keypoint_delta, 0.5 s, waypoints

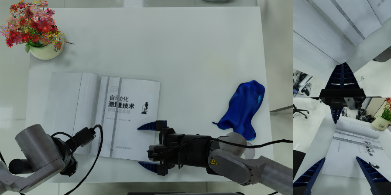R -13 1022 58, -81 58 10, -3 -21 98, 102. L -248 1024 22, 0 100 -1, 65 0 -76, 0. Camera 1043, 0 98 21, 100 0 0

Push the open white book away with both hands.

R498500506485499540531499536 L500499573498500500505500505
